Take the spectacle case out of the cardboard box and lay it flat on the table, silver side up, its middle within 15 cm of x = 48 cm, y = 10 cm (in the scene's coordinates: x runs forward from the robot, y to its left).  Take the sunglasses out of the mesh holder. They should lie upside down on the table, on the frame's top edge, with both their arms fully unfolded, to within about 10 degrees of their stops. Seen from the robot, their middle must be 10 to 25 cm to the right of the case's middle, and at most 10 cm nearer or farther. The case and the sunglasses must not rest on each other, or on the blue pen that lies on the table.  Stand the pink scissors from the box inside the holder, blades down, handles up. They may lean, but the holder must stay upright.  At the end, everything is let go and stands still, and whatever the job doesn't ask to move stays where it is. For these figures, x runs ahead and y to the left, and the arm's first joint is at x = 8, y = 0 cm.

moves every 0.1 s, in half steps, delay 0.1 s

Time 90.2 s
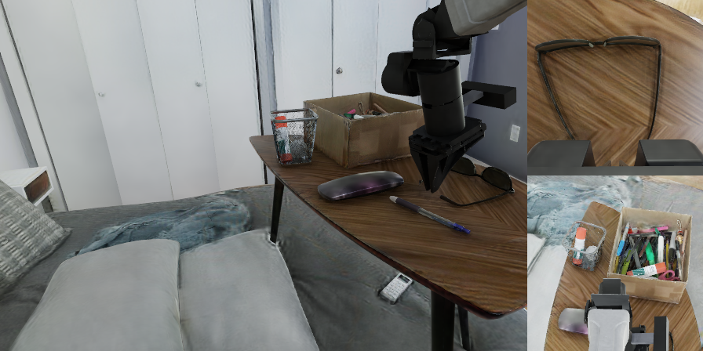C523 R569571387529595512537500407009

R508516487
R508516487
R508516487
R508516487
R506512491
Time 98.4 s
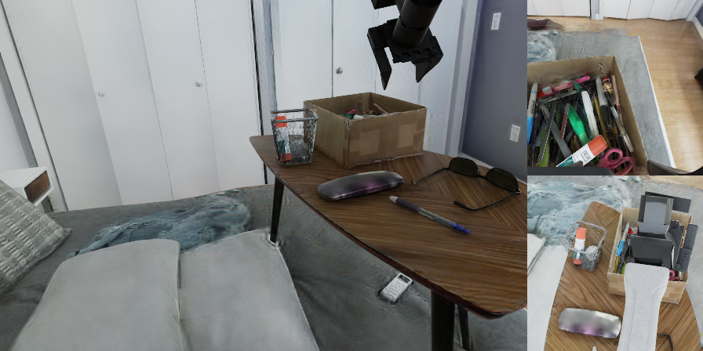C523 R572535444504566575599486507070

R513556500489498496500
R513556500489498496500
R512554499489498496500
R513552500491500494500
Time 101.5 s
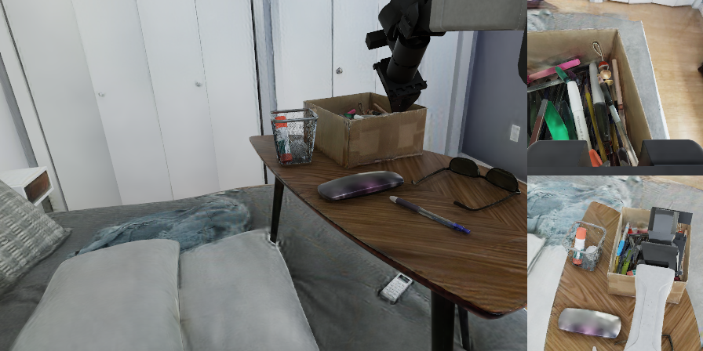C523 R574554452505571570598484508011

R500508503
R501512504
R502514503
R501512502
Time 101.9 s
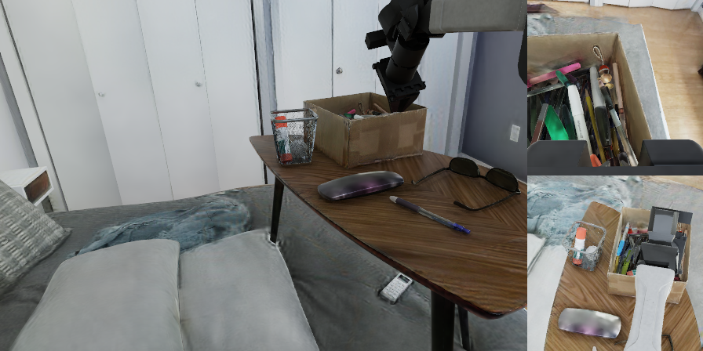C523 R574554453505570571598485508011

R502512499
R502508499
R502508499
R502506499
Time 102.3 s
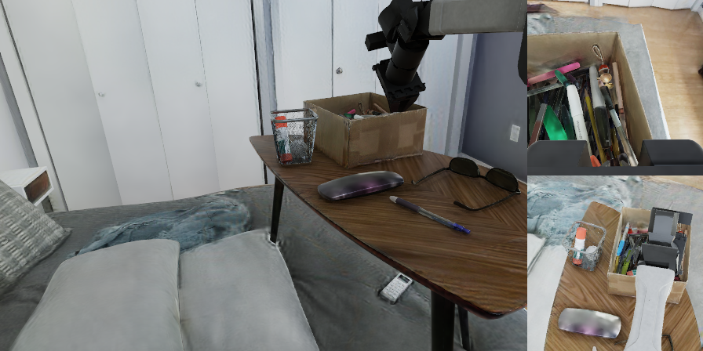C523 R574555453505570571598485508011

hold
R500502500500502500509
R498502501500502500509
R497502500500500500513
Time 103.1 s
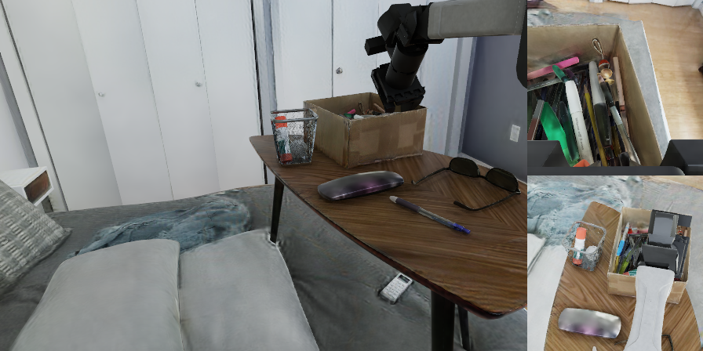C523 R574558453506571570598484508034

R494482502
R494482502
R494482502
R494482502
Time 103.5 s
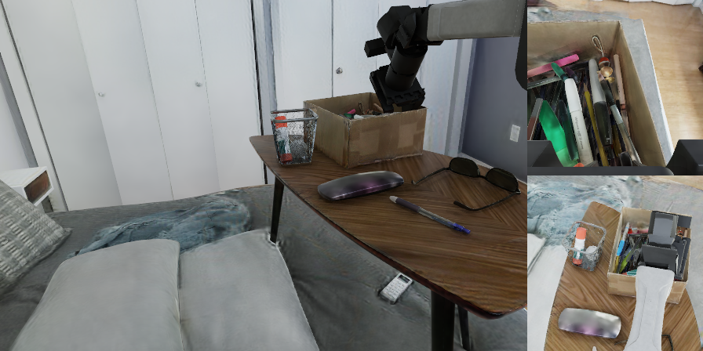C523 R574558453506572569598484508037

R494482502
R497484502
R497484502
R498486501
R500488503
R503492500
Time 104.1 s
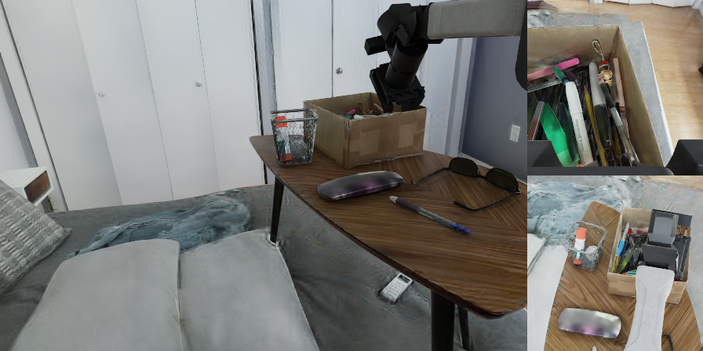C523 R574557453505571570598484508037

R502496499
hold
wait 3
R502500493497502502500
R504500489494502505500
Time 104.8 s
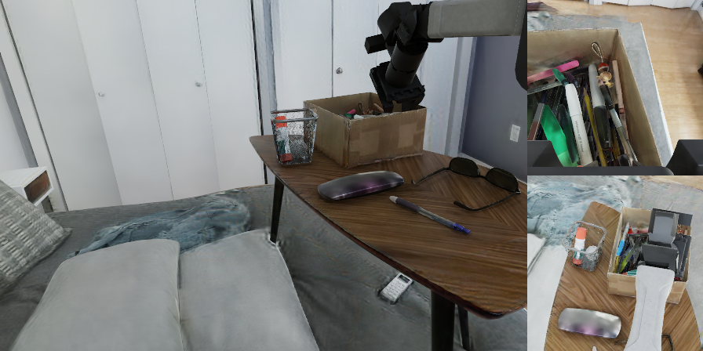C523 R574556453506571571598484508037

R503498488493502508500
R497492492496500511500
R496492491497500512500
R497490492495500514500
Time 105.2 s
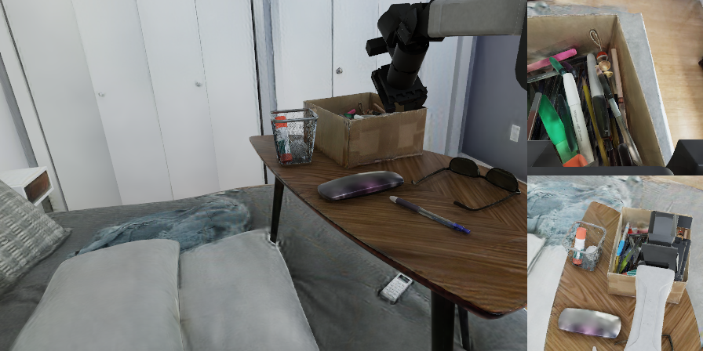C523 R575558450507574567599485507037

R498492491497500512500
R501492494497500512500
R501500494497500510500
R502502496498500507500
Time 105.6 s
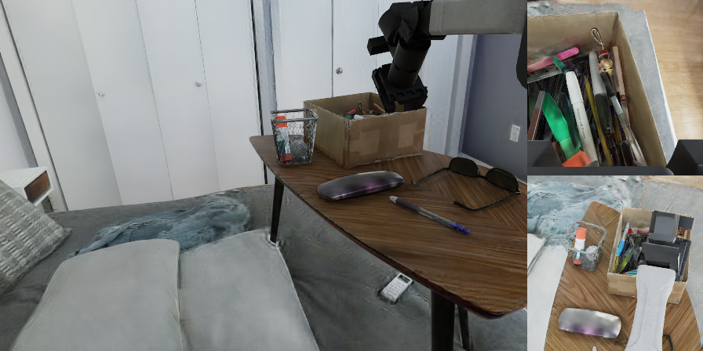C523 R574557450505575566599488507037

R502502496498500507500
R504502495498500507500
R504502495498500507500
R504502495498500507500
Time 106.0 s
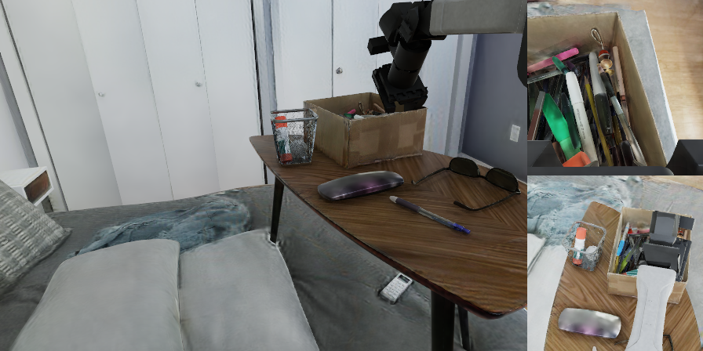C523 R574557450504575566599488507037

R504500495496500505500
R504500495496498505500
R502500496
R502500496
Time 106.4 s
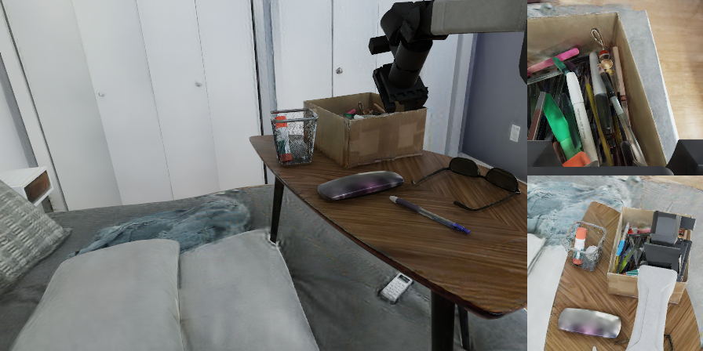C523 R574557450503575566599490508037

R502500496
R502500496
R502500496
R503500498
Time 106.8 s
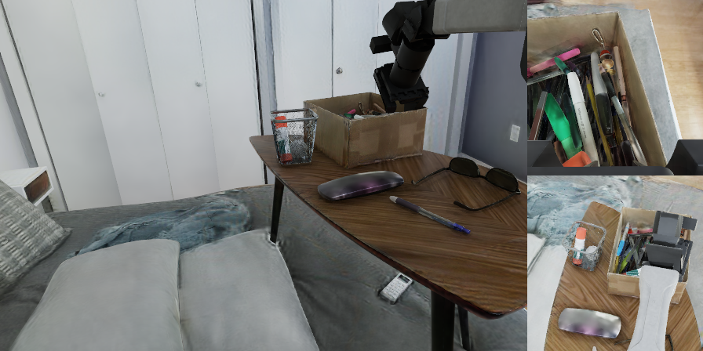C523 R574557450501575566599491508037

hold
hold
hold
hold
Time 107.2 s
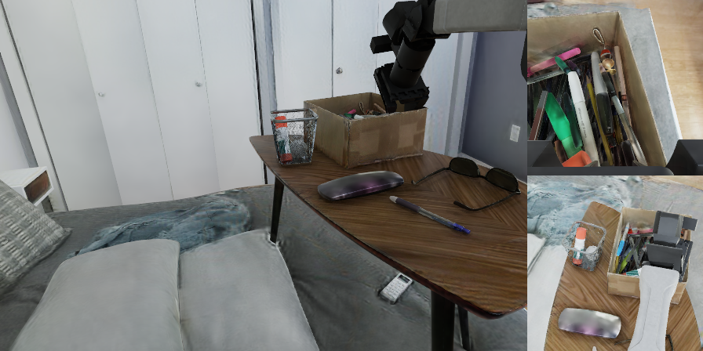C523 R574557449501576565599492508037

R500500500500502500495
R500500500500502500495
R500500500500500500490
R497502502502500499490
R497502502502500499490
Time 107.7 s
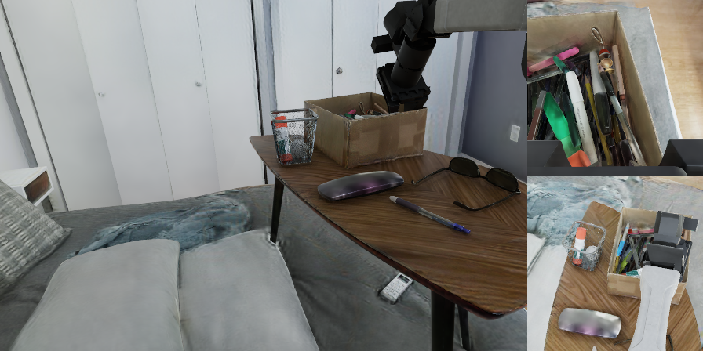C523 R574557449501576565599492508028

R501502502502500499490
R501502502500500497495
R500502500500500497495
R501500502502500499495
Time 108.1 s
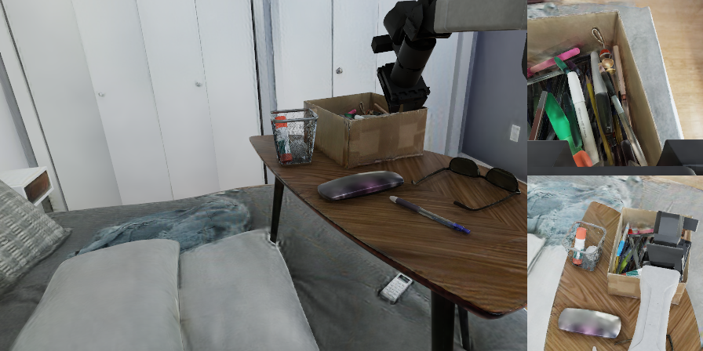C523 R574557449501576565599493508025

R501502502500500497505
hold
hold
R502496503504500495500
R504490505506500491500
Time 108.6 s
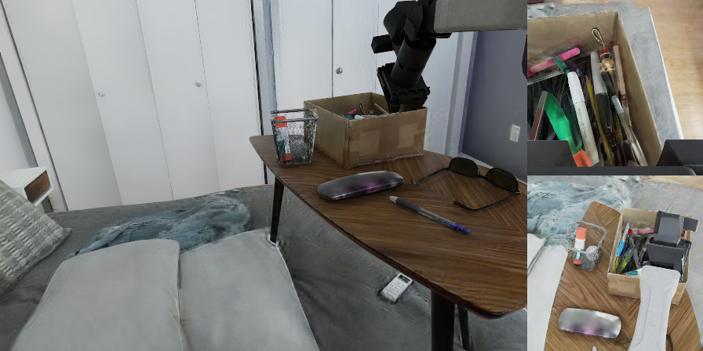C523 R574557449501576565599492507025

R505486506508500487500
R506482508508500484500
R509476508510500483500
R510470510513500480500
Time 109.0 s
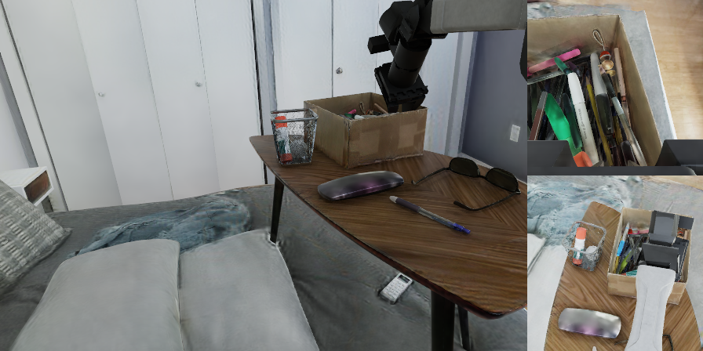C523 R574557449505575566599487507025

R510466510514500479500
R513460508513500478500
R516454508513502478500
R517450510516502478500
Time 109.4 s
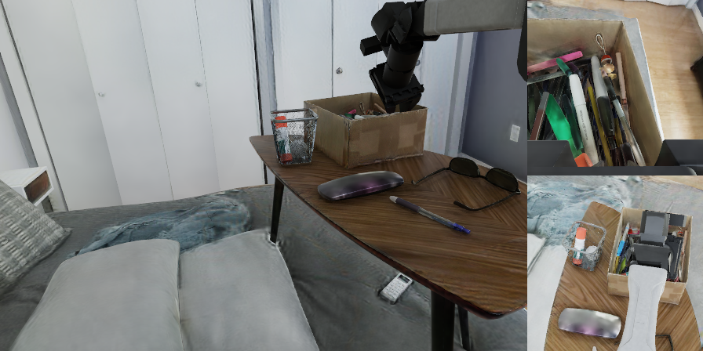C523 R573556450511571569597478507025

R519442508517502482500
R519438506513502488500
R515436504512500493500
R511436504512500496500
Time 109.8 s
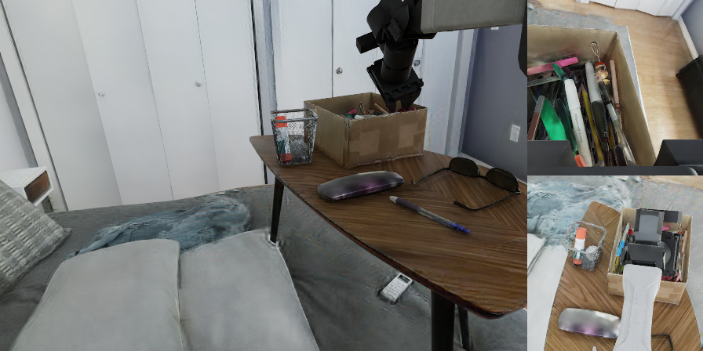C523 R574553450517567572595470506024

R508440504510500497500
R506448505512500499500
R504454505510498500500
R504456505510498500500
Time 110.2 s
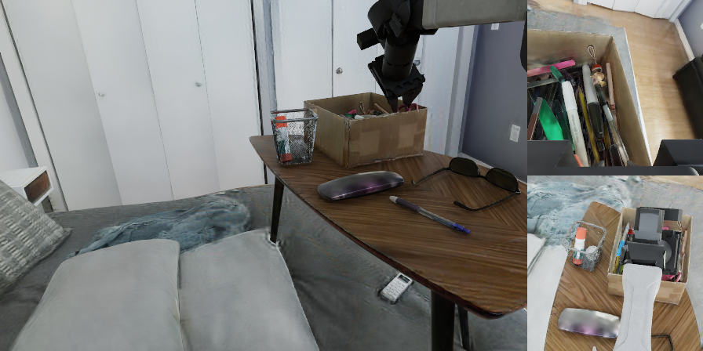C523 R575550450518566573595468505023

R504460505508498501505
R502466506507500500500
R501474504
R501478504
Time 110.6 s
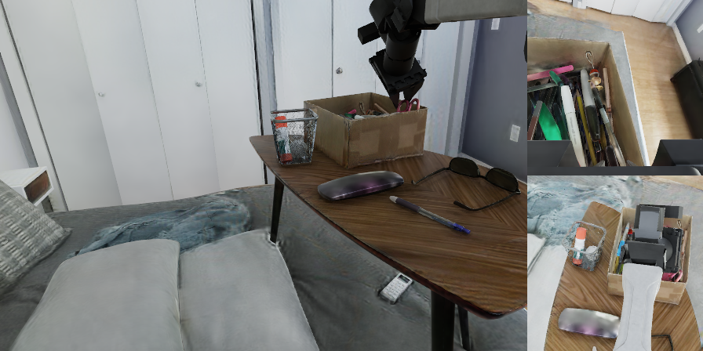C523 R575548450518565574595468505022

R501480504
R499480506
R498482504
R500488503
R497500500500498503493
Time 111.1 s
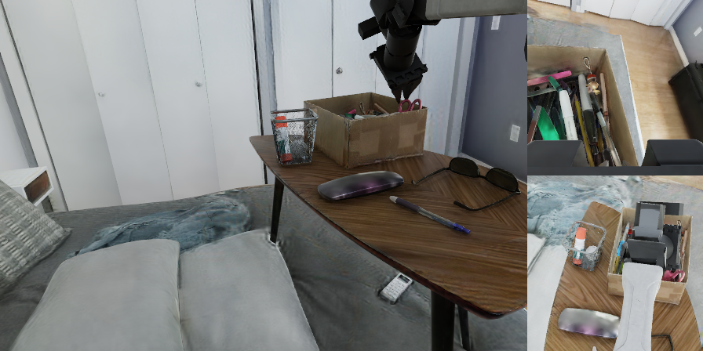C523 R576545451519563575594467504016

R496508501498498504491
R496510501498498504495
R500500500500500500500
hold
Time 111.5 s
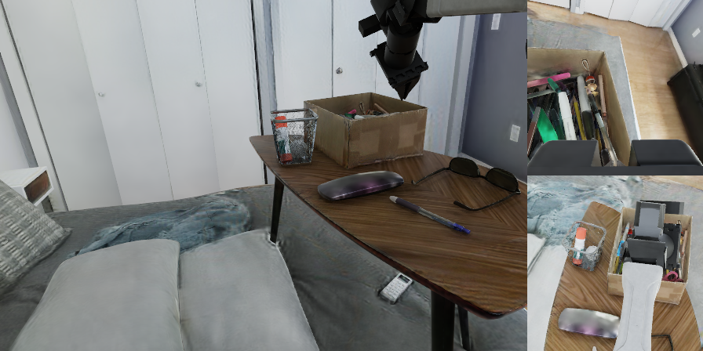C523 R576544451519562576594467503002

hold
hold
R501500494498502504512
R500500490497502510512
R499498486495504514519
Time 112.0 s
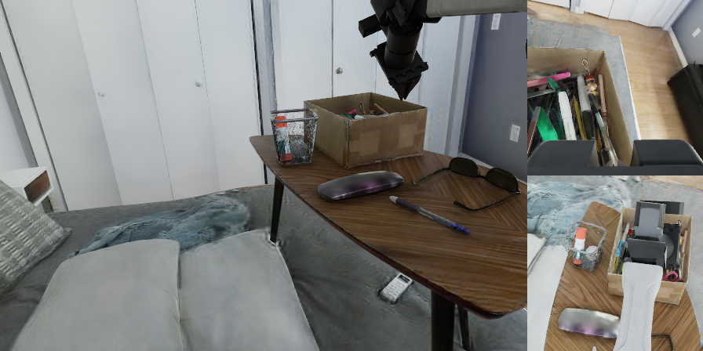C523 R576544450519563575594467504010

R498498481494506519511
R498504481493506520519
R497508482491506522510
R497514480491506522519
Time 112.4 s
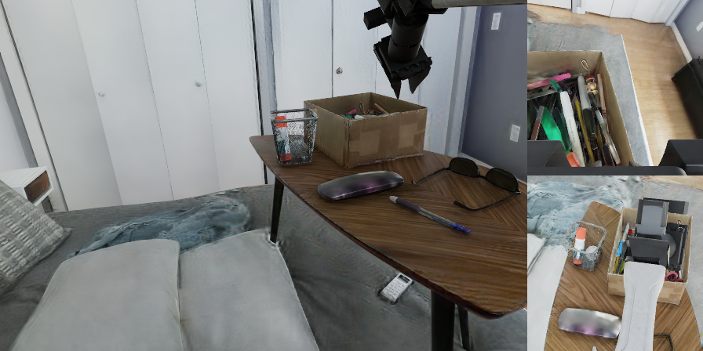C523 R576541448517565574596472502034

R494514482491506522511
R494510479493506523519
R496514478490506523510
R495518476489506521519
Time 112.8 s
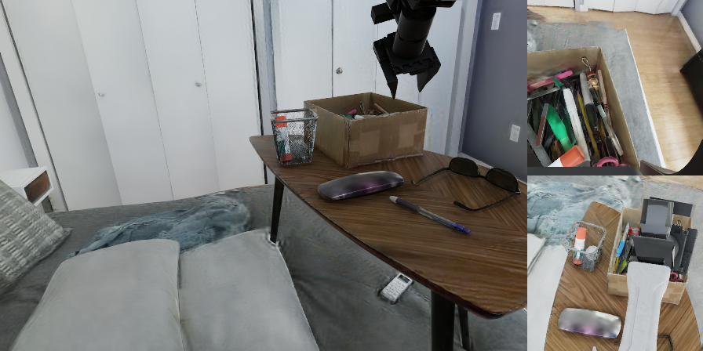C523 R576540446513568573598481500059

R496524475489506521511
R494526482489504516507
R495524486491502512500
R496524491492502509500
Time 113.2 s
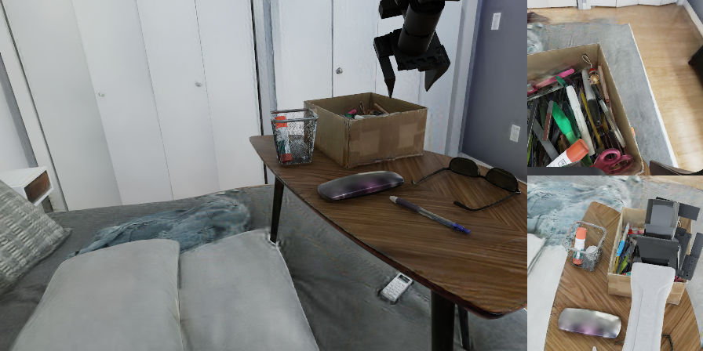C523 R576540444510570571599488498075

R498524491492502506500
R498522491494502505500
R500520493494502505500
R500520493495500504500
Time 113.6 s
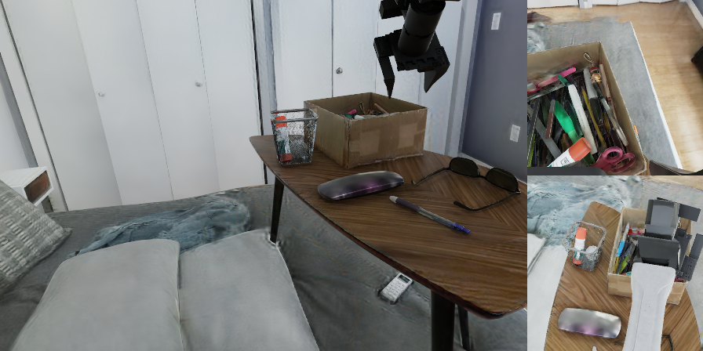C523 R576540443509571570599490498074

R499516496
R500512497
hold
R500496503
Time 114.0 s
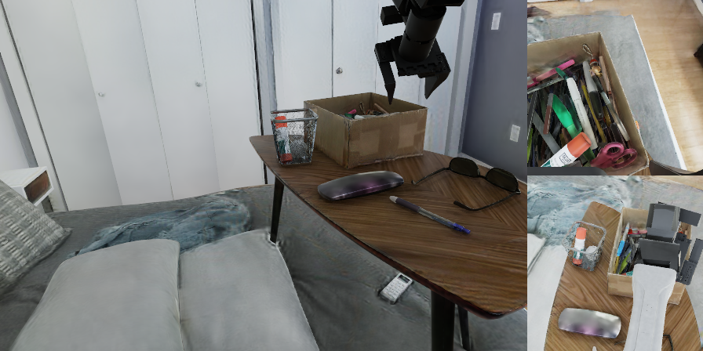C523 R576543442508573568600491498074

R500496503
R501496502
hold
hold
hold
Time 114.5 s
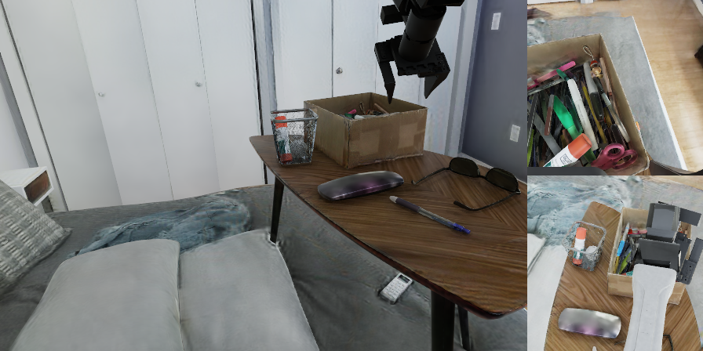C523 R576543443508572568600491498074

hold
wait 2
R500502497496488495500
R500502497494478489500
R502500496494468485500
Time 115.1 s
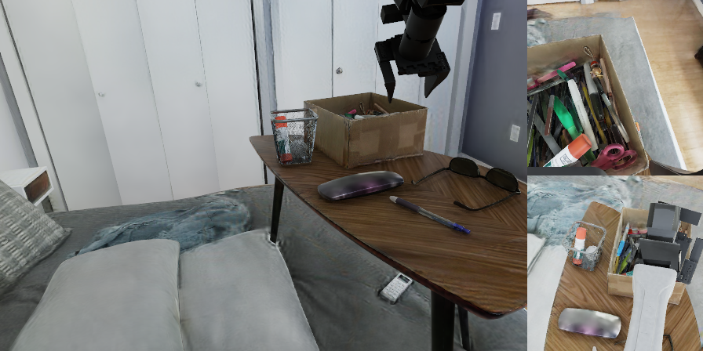C523 R576542443507572568600491499074

R501500494494462482500
R501498494494458482500
R501500492494456482500
R501500492493456480500
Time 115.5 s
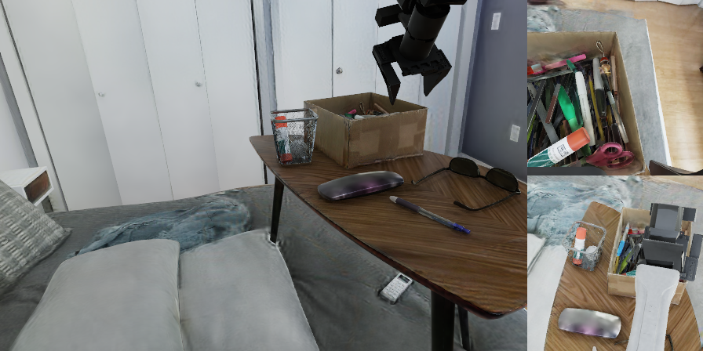C523 R576542442501574567597484516074

R501502492493454480500
R500504493493454480500
R499500496494454482500
R499500496494454482500
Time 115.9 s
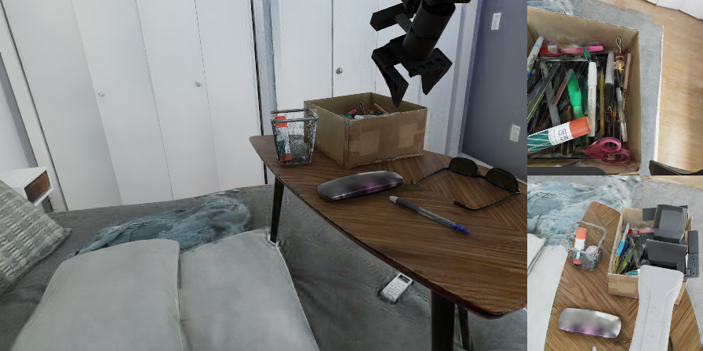C523 R577543441494577564590477536074

R499496498496454481500
R497492502498456481500
R496496505498456481500
R496506505498466487500
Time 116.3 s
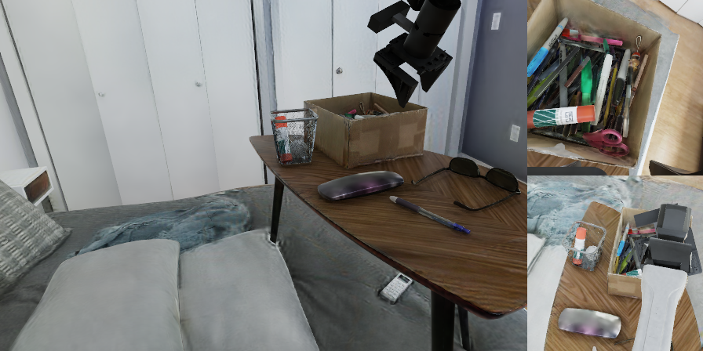C523 R578541439488579560579472554074

R496514508498478491500
R498522507496488495500
R498524507495492496500
R498524507495494496500
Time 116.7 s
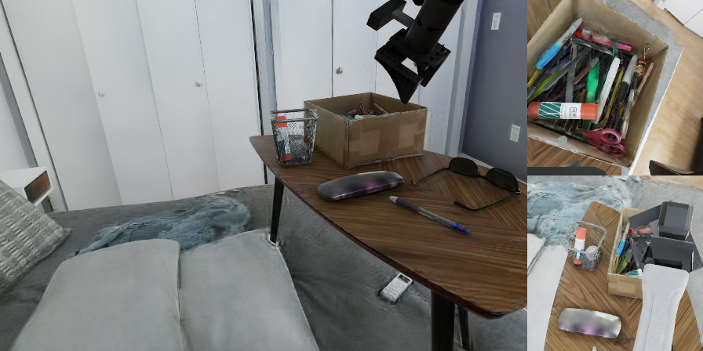C523 R578539439484579559572469562074

R496524508
R498534507495498496500
R498534501493500498500
R500522500
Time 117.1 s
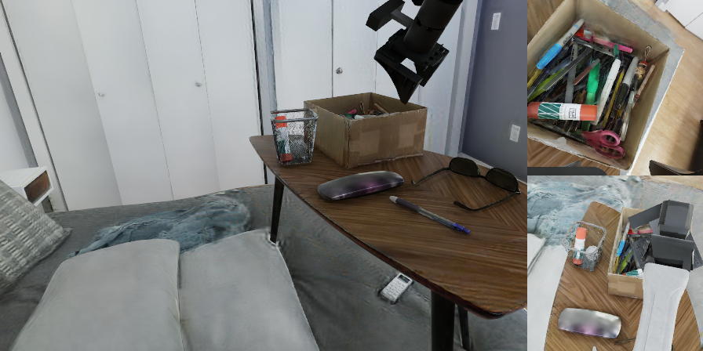C523 R577541440484580558571468563074

R499508498
hold
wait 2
R500496500502488493491
R501496502503476488491
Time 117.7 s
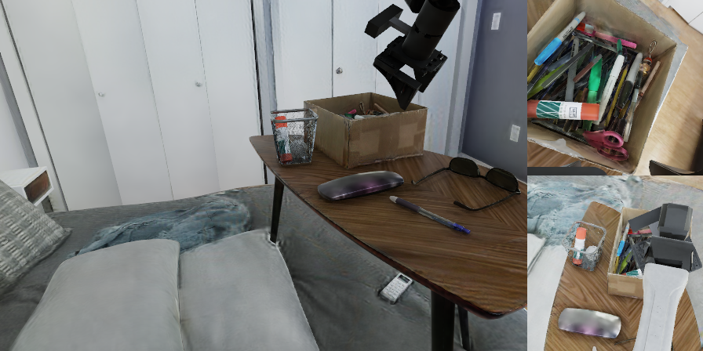C523 R577543440484581557570469564070

R501498502502466483492
R501498502503460480494
R501498502503456478488
R504498502503456478500
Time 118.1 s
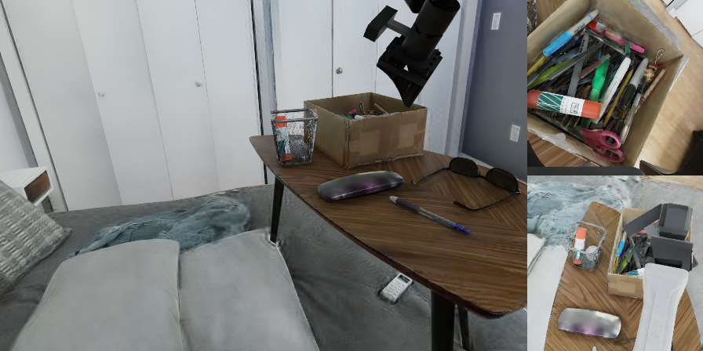C523 R578542441482581556557463573054

R504500502503454478487
R504500502503456478500
R506500501501456479488
R507502500501456479500
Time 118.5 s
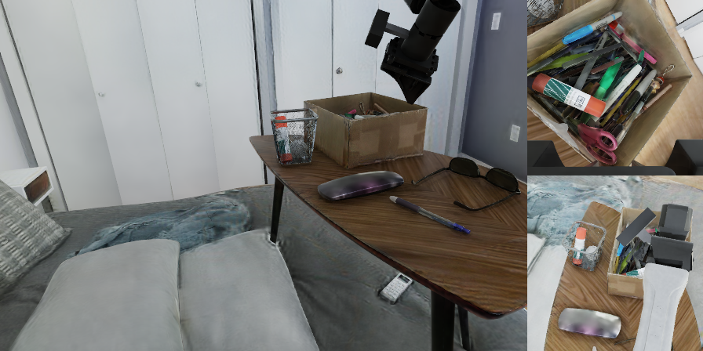C523 R578542441479582553536456582037

R508498504503456478487
R506498505504454479500
R505498506504454479487
R503498510506454478500
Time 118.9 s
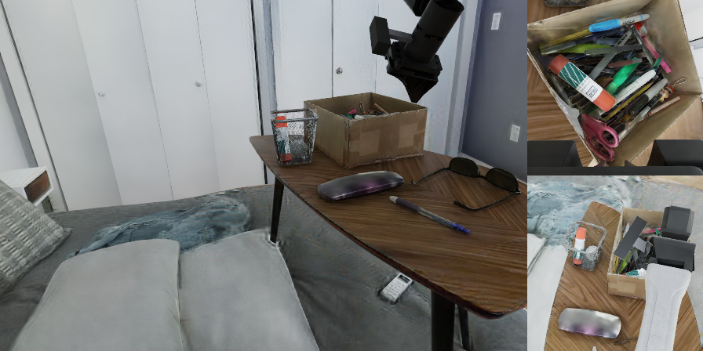C523 R579543441477584548513453588021

R501502512506460481493
R499502516506466485500
R498510514505472486500
R496514515504476489500
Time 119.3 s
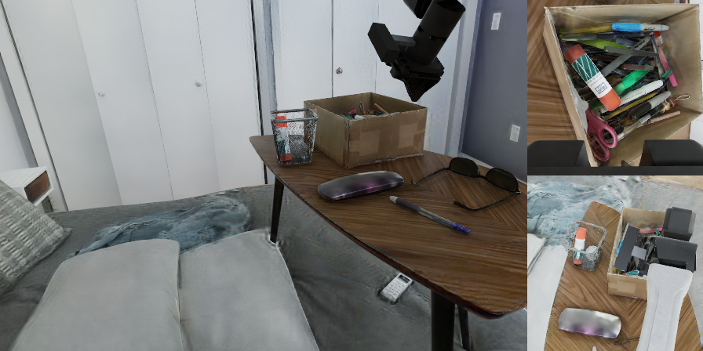C523 R579543442475586545492452587013

R496516515503480490500
R496520515501482492500
R496518515502482493500
R495516514502482493500
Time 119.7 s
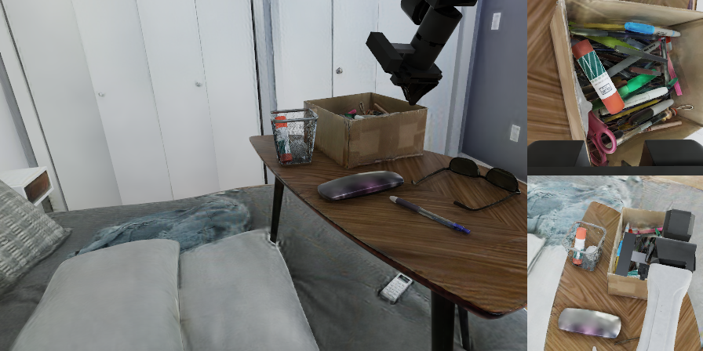C523 R578546443475587543481452585013

R496508511504486495500
R497510512504486495500
R497512512502486493500
R497514512502488496500
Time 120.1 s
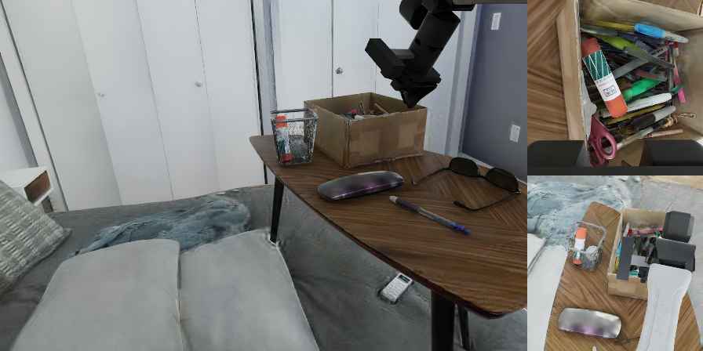C523 R578547444475587542473452583013

R497510510500492497500
R499504506
R499498506
R498498504
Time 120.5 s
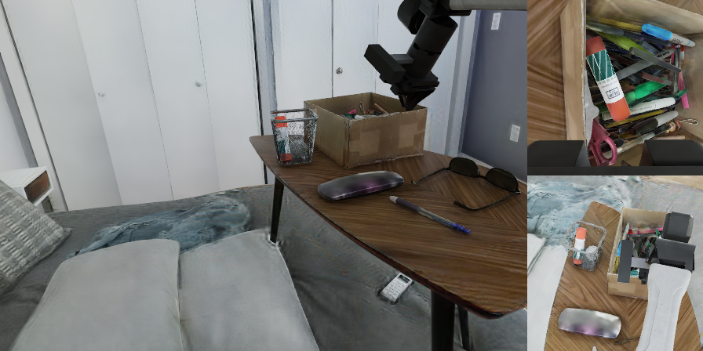C523 R578549445475588541469453582013

hold
hold
hold
R501504504
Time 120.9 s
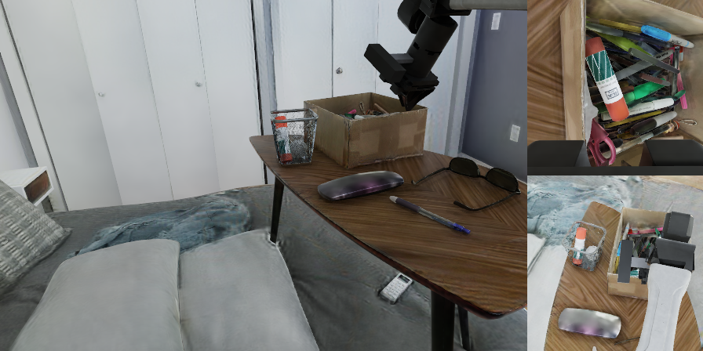C523 R577549445475587541469452582013

R501506504
R499510506
R499510506
R499508506
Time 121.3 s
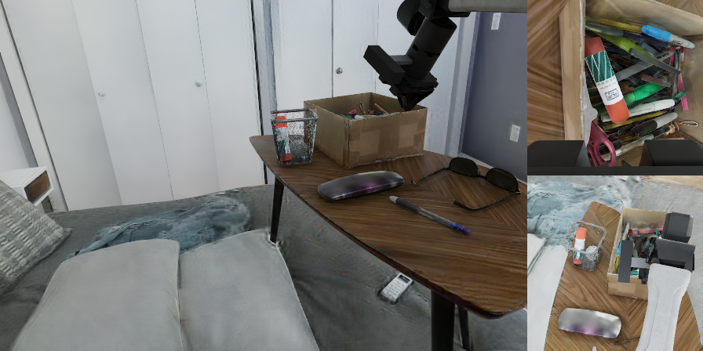C523 R577550446475588541468452582013

R498506507
R498506507
R498506507
R498508507
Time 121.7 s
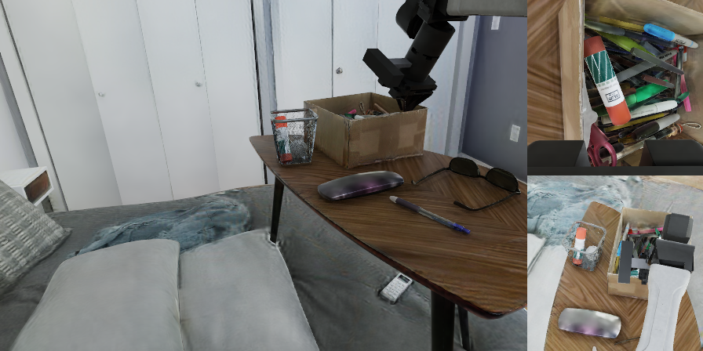C523 R577551446475588541468453582013

R496510508
R498510507
R498510504
R498510504
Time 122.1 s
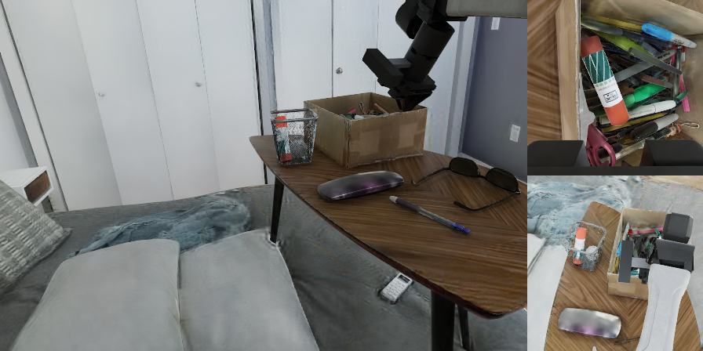C523 R577551447474587541468452582013

R498510504
R498510504
R498510501
R498510501
